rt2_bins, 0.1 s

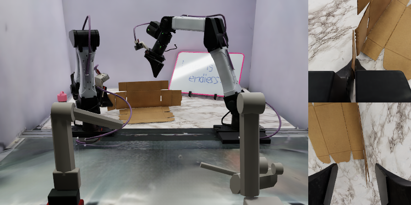R 284 39 205, 5 47 -88, 100 0 5, 66. L 254 258 55, 63 -74 -23, -76 -65 -2, 1. Camera -1078 50 461, 96 -1 -29, -1 -100 0

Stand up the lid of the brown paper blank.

0 127 127 121 127 129 129 59 128 128 128 128 128 128 255
